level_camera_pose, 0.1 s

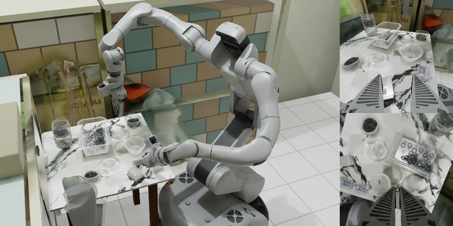R -267 1076 1557, 0 100 0, -63 0 78, 10. L -136 1177 1320, -46 64 62, 80 0 60, 79. Base. Camera 1276, 0 56 83, 100 0 0
R433769639500600500437500578010 L466794580454564562580500560079 B500500500

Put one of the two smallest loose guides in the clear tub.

R434775638499600502438498579007 L466794580454564562580500560080
